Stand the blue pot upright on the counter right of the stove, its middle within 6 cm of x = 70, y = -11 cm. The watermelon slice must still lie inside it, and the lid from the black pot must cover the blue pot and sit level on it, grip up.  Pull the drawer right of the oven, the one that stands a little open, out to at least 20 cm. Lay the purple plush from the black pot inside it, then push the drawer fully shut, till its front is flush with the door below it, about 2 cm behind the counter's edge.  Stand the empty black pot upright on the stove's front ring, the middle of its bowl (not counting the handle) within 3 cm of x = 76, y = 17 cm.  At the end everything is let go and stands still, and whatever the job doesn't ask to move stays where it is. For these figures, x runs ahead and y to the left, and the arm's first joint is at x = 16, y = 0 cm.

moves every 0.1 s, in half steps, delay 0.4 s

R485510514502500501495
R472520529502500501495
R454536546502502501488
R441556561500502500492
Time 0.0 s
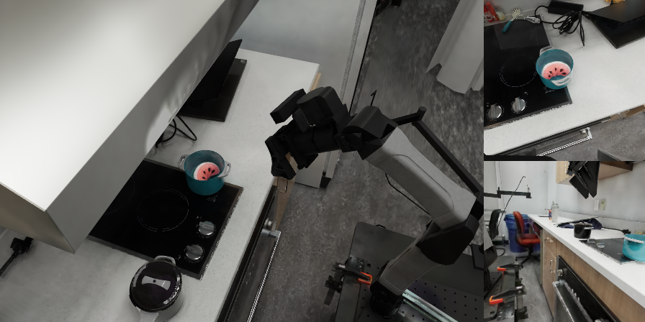C550 R526670392444568546563500577074

R437570564497500495495
R437582566496500494495
R438584568497502495489
R443580566
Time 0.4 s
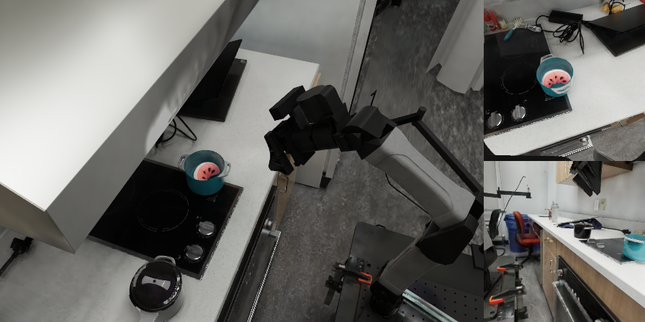C550 R523668395441564549563500577059

R444578564497502495493
R451576562498502493489
R457570555498502493500
R465562550
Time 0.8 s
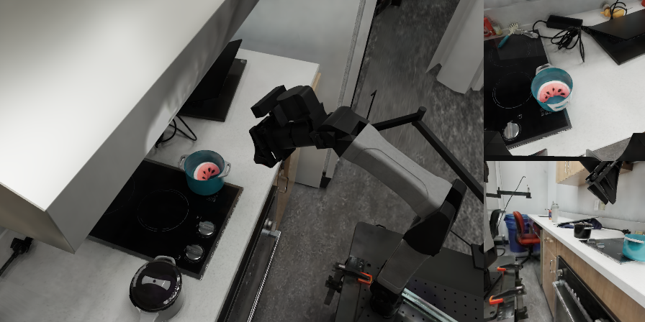C550 R513674403440563550564500577049

R474552540
R480544536499500496494
R481538534501500496494
R483538532
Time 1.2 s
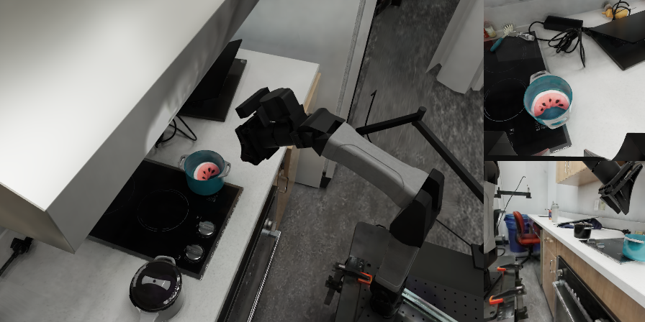C550 R506681410440562550564500577041

R484542531
R484546529496502492500
R486544529496502492500
R486542529497502495500
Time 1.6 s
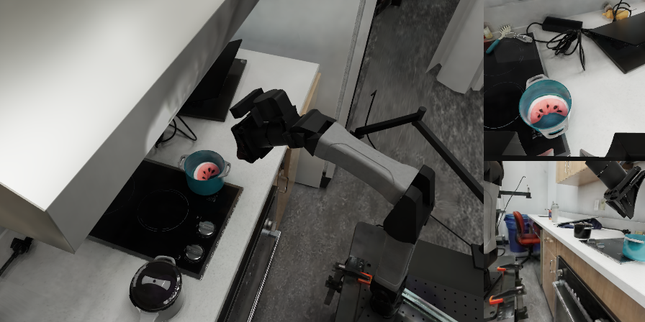C550 R503683413439561551564500577033

R490536524
R495534522497502495500
R496536518496502492500
R499538516496502492500
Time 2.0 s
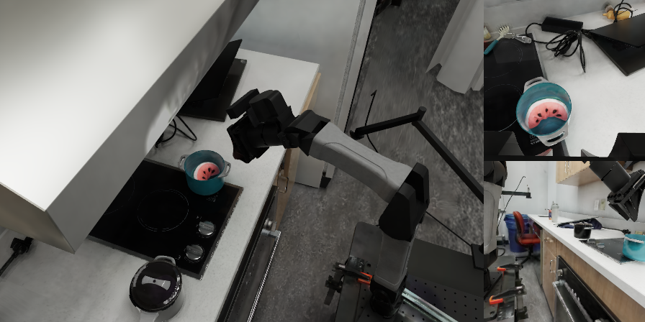C550 R501685415439561551564499577034

R499538516494502492500
R499538516494500492500
R500534513496500492500
R502522507497500495500
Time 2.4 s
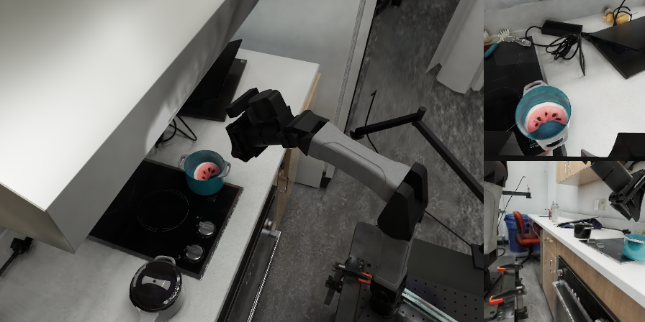C550 R500684416439560552564499577034

R502508501
hold
hold
hold
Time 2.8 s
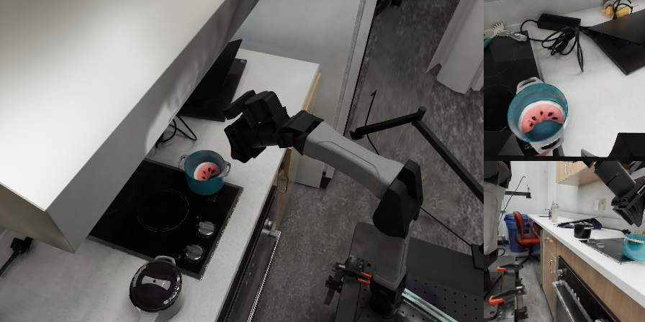C550 R499689418441562551565499576034

hold
hold
hold
hold
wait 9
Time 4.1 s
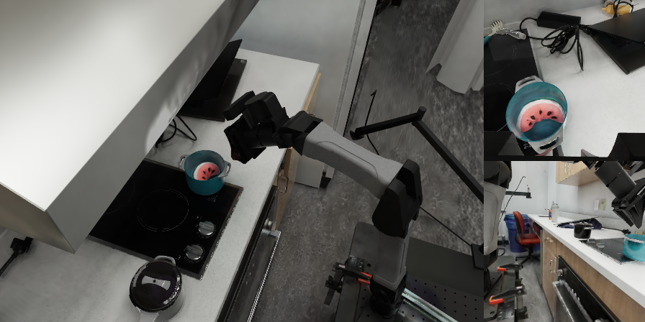C550 R500689418441563551565499576034

R486504512
R469510526
R454518540500498500500
R439522552
R440520550500496500500
R443516547
R455520536500494500500
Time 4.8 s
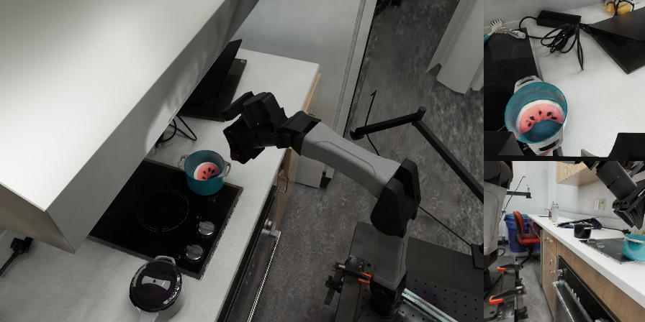C550 R498691420442563551565499576034

R466526527497496497500
R478522516497496497500
R484522510495496496500
R490524505493496496500
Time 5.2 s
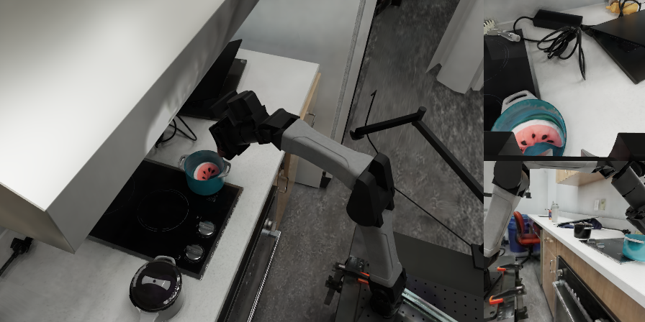C550 R489696427442564550564498577034

R488522505493496496500
R491520501493496496500
R494522498493498496500
R494522498493498496500
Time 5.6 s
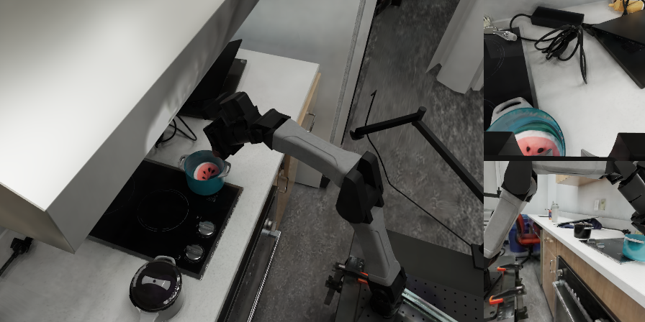C550 R486700430442565550564498577034

R494524498494498494500
R494530500492498493500
R494528500492498493500
R494520498493498496500
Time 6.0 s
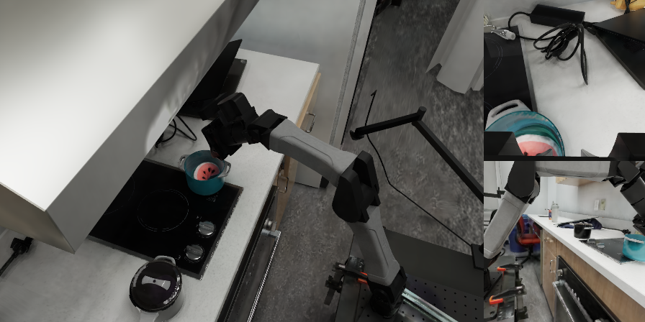C550 R485702431442565549564498577034

R497512495493498496500
R500508494495498496500
R500508494495498496500
R500510494493498496500
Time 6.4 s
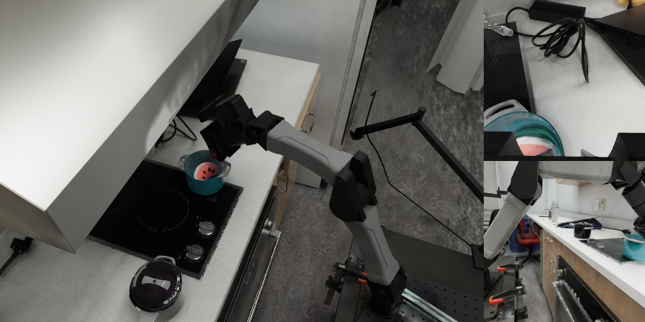C550 R484704432443567549564498577034

R500510494493498496500
R500510494495498496500
R502510494495498496500
R502508494
R501506496
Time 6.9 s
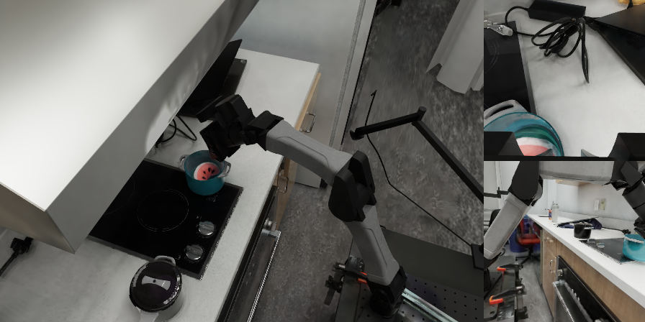C550 R484705432443567548563498577034

hold
hold
hold
R499498502502500501466
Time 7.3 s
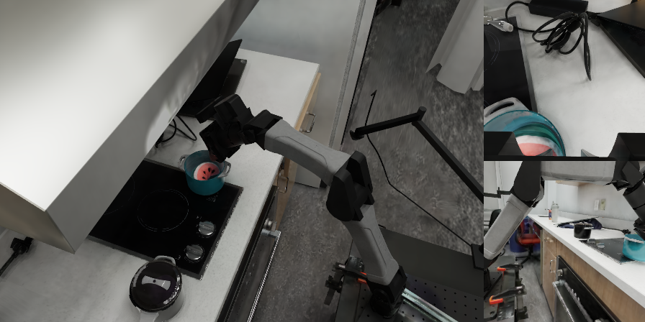C550 R484706432444569546563499578034

R499498502502500501466
R499498502502500501480
hold
hold
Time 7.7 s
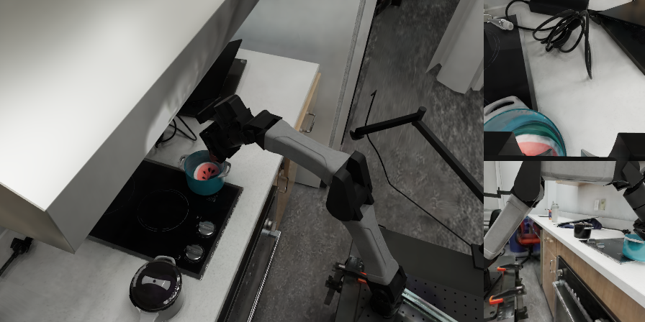C550 R484706431444569546563499578027

hold
hold
hold
hold
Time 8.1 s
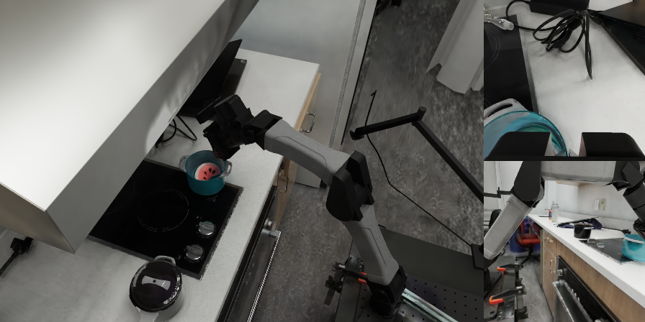C550 R484706431444569546563499578003

hold
R504472499505500504497
R509446499508500509497
R526420504511500512497
R542394512516500516497
R562400528516500516497
R573414542514500515497
R572436551511498512497
R545452536509496511497
R540464532508494509497
R539470529506492508497
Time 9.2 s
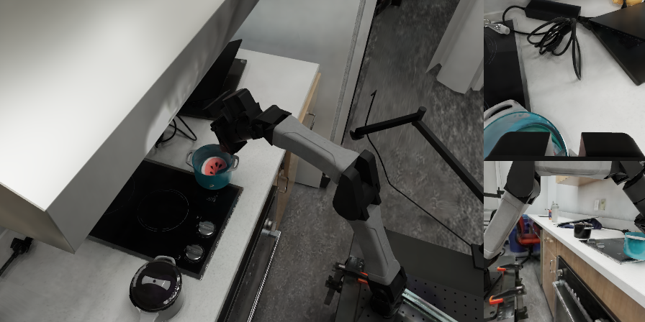C550 R491701435444567548563497577003

R540468532505492510497
R543478537503494509497
R537490535502496507497
R523498526500494506497
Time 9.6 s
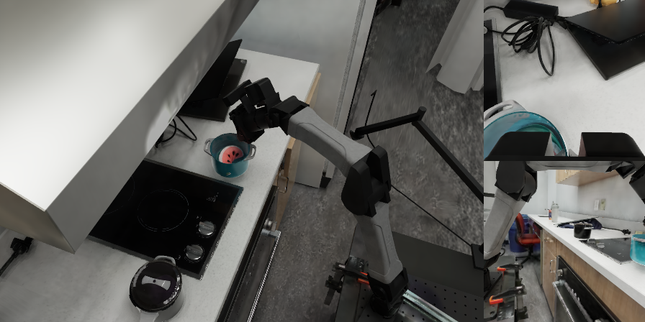C550 R502700443445567550565496576003

R509508518499494504497
R500516513497494503497
R498522512495494503497
R498526512493496502497
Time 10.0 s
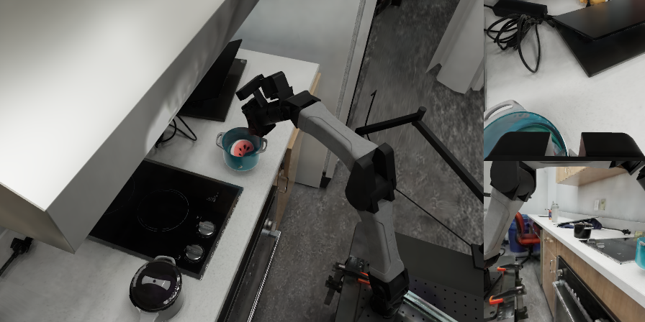C550 R510700450445567551565496576003

R498520512495496503497
R497514510495498503497
R494510506
R490510505496498505497
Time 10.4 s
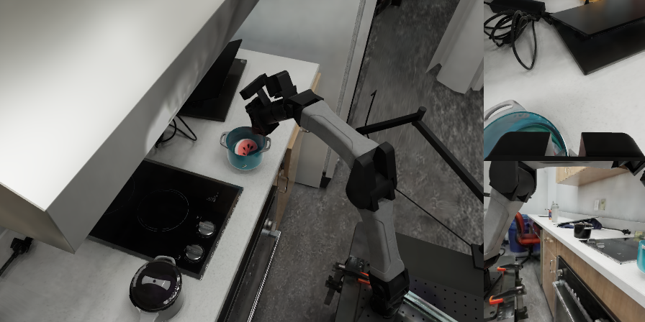C550 R512702452445567549564496577003

R490510505496498505497
R490508505
R492508506
R492506506
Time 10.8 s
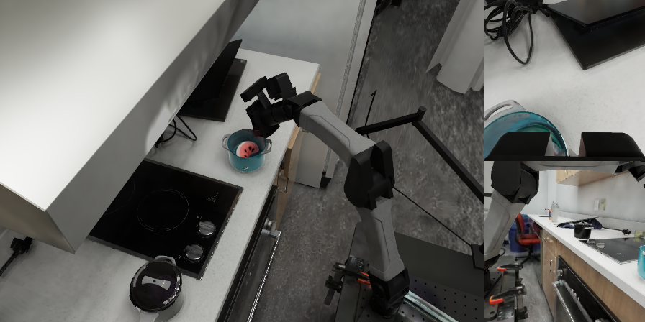C550 R513706453445569548563497577003

R492508506
R492506506
R492506506
R492506504
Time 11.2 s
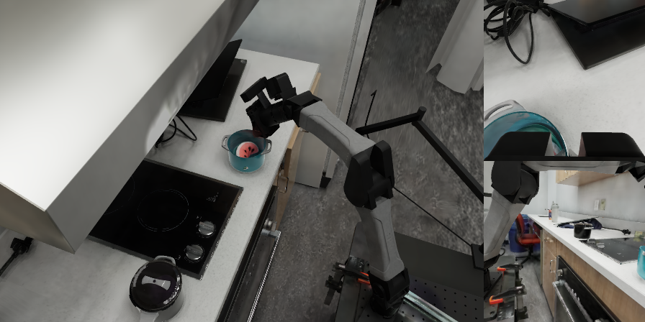C550 R513706453445569547563497578003

R492504504
R493502502
R496500501
hold
hold
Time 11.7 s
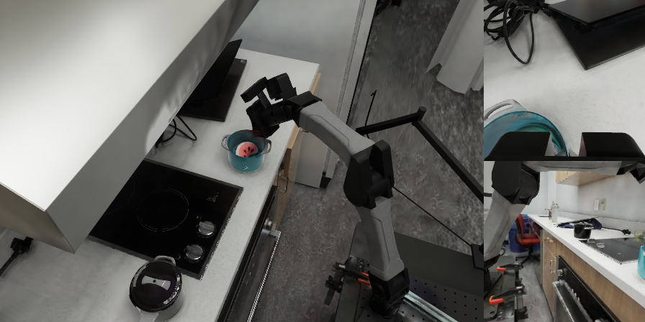C550 R513707453444569546562499578003

hold
hold
hold
R498500499501500498523
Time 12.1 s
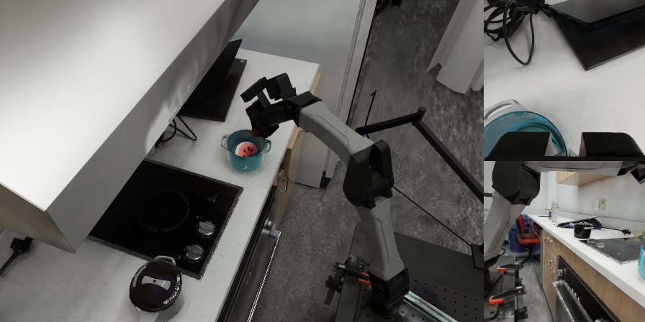C550 R512707454444569546562499578003

R500500500501500498523
R500500500501500498520
R504492499
R503488499
R503488499
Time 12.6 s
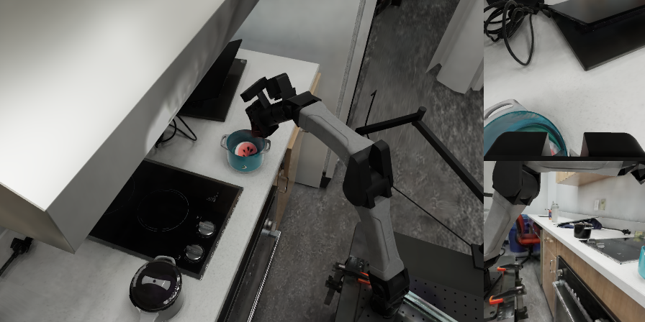C550 R512708454444569546563499578016

R506460496506500502500
R509434492511500506500
R507408477516500509500
R509388459518498510500
R501392433516496509500
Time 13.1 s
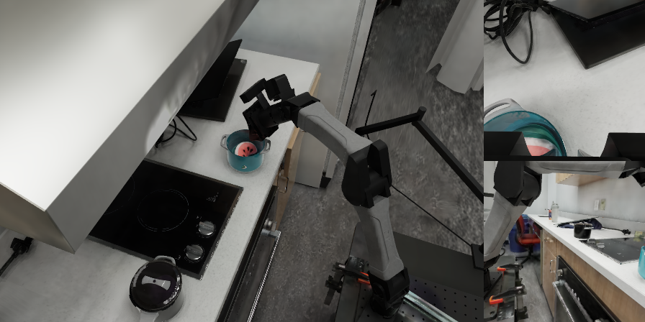C550 R512709454444569546563500578027

R487416410513494506500
R475456395506492502500
R479486422503494499500
R482496431501496498500
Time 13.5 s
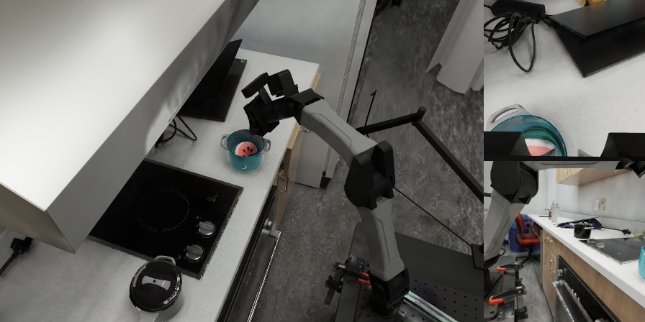C550 R512700453442565549563497578027

R488494433503498499500
R487484418504498499500
R487472431508498502500
R483464429510498503500
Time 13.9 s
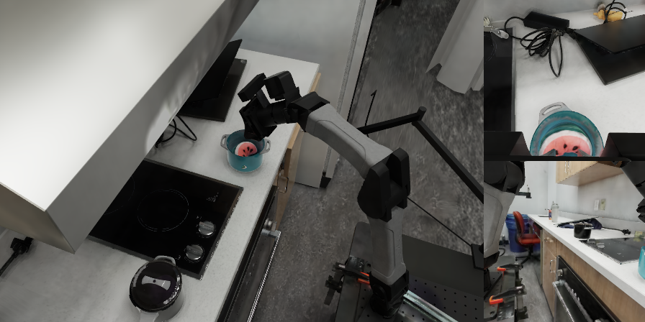C550 R507692439437562546557497582027

R485468430510500503500
R486480420506500502500
R490484432
R488484433504498501500
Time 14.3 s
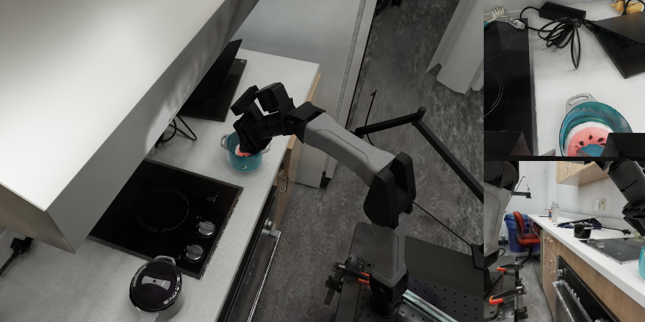C550 R503694428436564543553497585027

R490484432504500501500
R488486420504498499500
R491486430
R493484430504498501500
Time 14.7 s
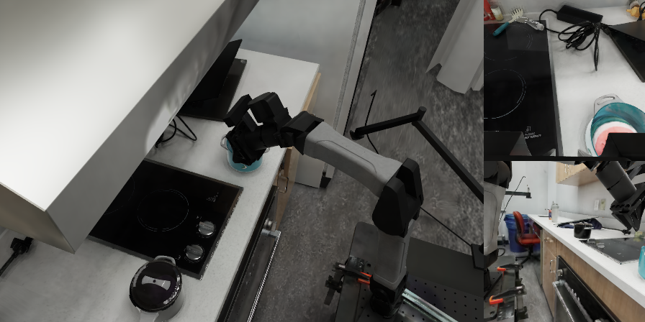C550 R499692417435564541550496587027

R497486432504500501500
R494490420503500499500
R494490433
R497490432503500499500
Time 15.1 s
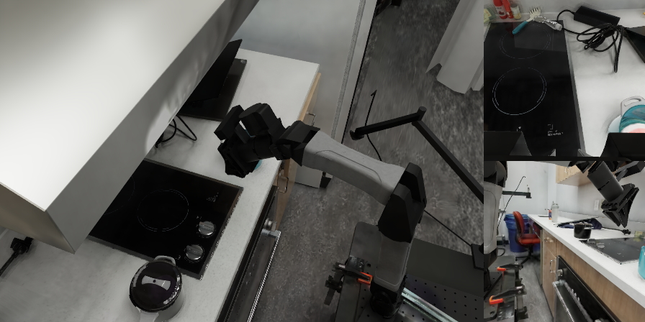C550 R494691406433564538546495589027

R501492431503502499500
R499492420503500497500
R504494430
R505496432501500496500
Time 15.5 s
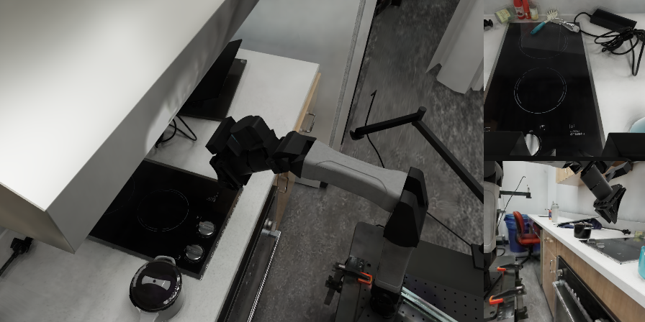C550 R489690394431563536542495591027

R507496433499502496500
R504496423500500494500
R509496433
R506492435501500496500
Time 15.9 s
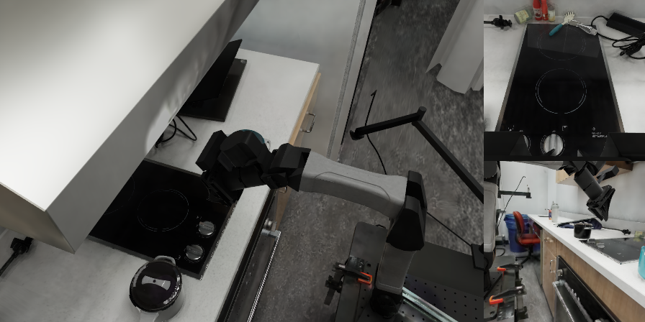C550 R484689383429563533538494592027

R503488438501502496500
R496486427501500496500
R499488439
R494498439502500494500
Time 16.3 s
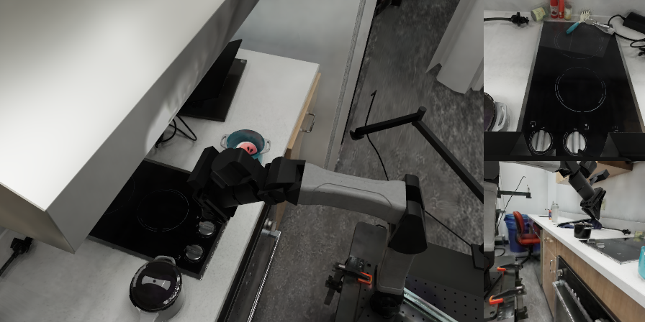C550 R481689371429564530534494594027

R494514441501502490500
R489518431502500488500
R496520442500500487500
R496516442502500488500
